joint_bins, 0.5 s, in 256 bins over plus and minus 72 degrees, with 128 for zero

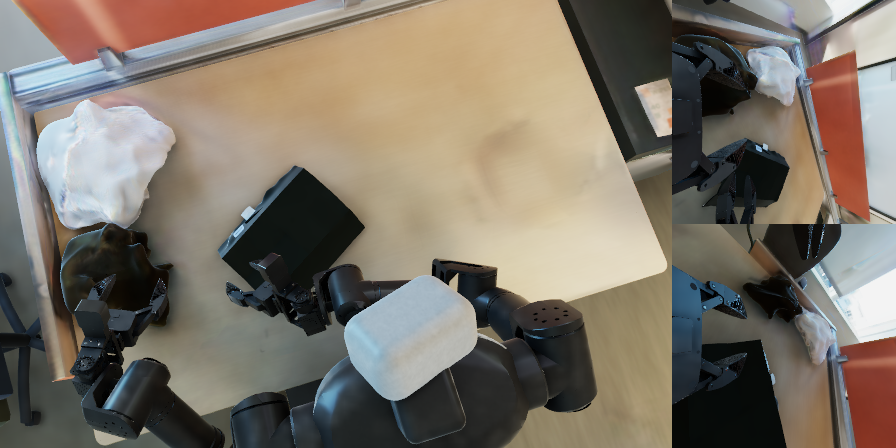R joints -26 -4 73 -99 -65 23 -53, 337 260 121, 57 54 -62, 46 -84 -30, 67. L joints 13 16 46 -132 -17 55 -80, 376 450 243, 76 -30 -58, -37 -93 -1, 92. Camera 131 88 1397, 20 -6 -98, -29 -96 0

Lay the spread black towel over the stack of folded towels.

125 124 128 112 118 132 114 255 128 128 128 128 128 128 128 255
